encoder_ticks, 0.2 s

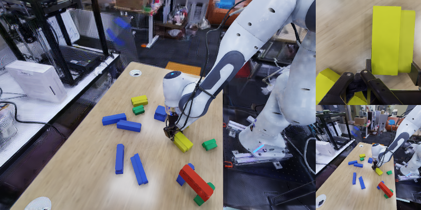R joints -11 11 16 -145 12 144 35, 405 68 23, -20 17 -96, 66 75 0, 58. Camera 467 513 693, 7 -69 -72, -98 -16 5
1924,2177,2227,404,2190,3691,2442,58

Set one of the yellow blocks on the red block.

1930,2183,2227,397,2188,3709,2446,59
